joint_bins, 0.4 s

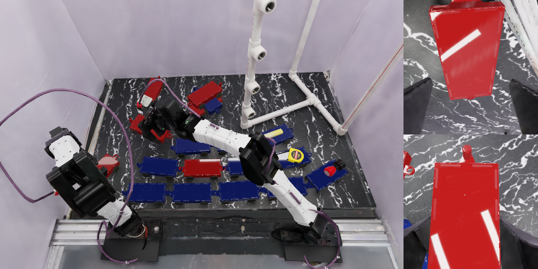R joints 56 143 128 -11 -11 -6, 357 285 145, 33 84 -42, 93 -36 1, 71. L joints 44 86 57 -56 -8 -102, 205 488 80, -4 16 -99, 56 82 11, 92. Camera -175 15 939, 53 6 -84, 4 -100 -5

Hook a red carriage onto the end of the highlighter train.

129 142 122 141 131 128 160 128 127 128 129 128 127 255
